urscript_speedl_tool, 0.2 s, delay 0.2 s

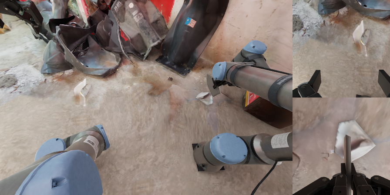R 460 633 517, -7 99 9, -99 -6 -12, 7. L -400 236 418, -28 93 24, 96 25 14, 87. Camera 749, 2 83 56, 100 -3 0

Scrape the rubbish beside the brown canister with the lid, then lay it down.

speedl(in_tool([-0.003, 0.002, 0.000, 0.02, 0.00, -0.03]), a=5) # right
rq_move(255) # right
speedl(in_tool([0.000, 0.000, 0.000, 0.00, 0.00, 0.00]), a=5) # left
rq_move(0) # left
